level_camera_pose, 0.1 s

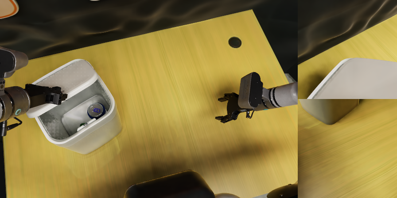R 248 804 253, -48 87 12, 23 0 97, 63. L -225 559 222, 20 85 49, 95 -5 -30, 0. Camera 977, 0 94 34, 100 0 0
R562701313452587512523500597063 L444640306520585549595495470000

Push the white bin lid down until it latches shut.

R562701313452587512523500597064 L447644302519588544595495470000
